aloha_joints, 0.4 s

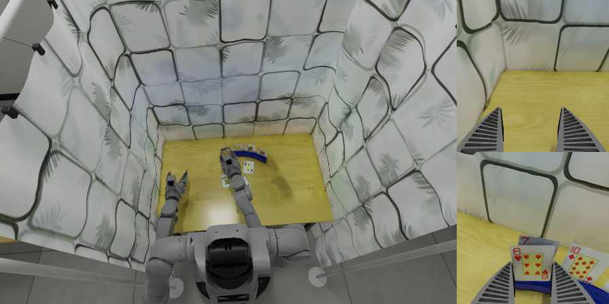R joints -78 8 -21 -108 -23 -43 3, 613 -12 67, 86 17 -49, 29 -94 18, 60. L joints 104 16 -6 -140 -24 45 12, 493 273 101, 86 0 -50, 1 -100 1, 89. Camera -147 -12 1447, 49 -1 -87, -6 -100 -3
[1.815, 0.278, -0.108, -2.441, -0.412, 0.789, 0.206, 0.74, -1.365, 0.147, -0.365, -1.890, -0.400, -0.748, 0.044, 0.50]

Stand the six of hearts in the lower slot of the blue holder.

[1.815, 0.278, -0.108, -2.441, -0.412, 0.789, 0.206, 0.75, -1.355, 0.102, -0.379, -1.864, -0.324, -0.725, -0.008, 0.41]
